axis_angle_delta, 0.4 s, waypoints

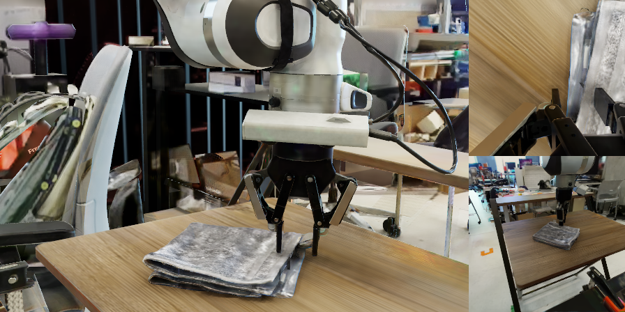R 669 61 35, -3 -1 -100, -72 70 2, 41. Camera 213 -483 296, 54 82 -20, 83 -55 0

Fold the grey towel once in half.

position: 0.4 0.1 -0.2; rotation: 0.14 -0.87 -0.48 1.5; gripper: 0.0
